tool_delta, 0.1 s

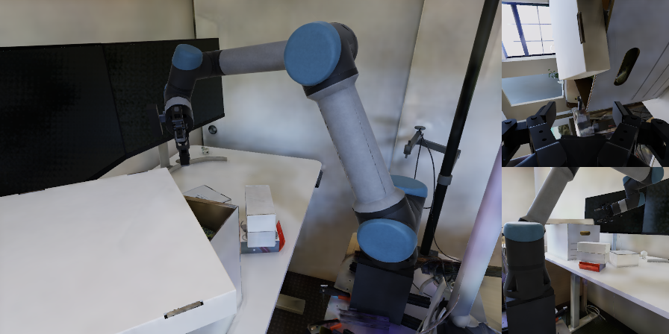R -165 267 689, 22 32 -92, -1 95 32, 68. Camera 588, 0 41 91, 100 0 0

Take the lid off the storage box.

R537483504526483491501
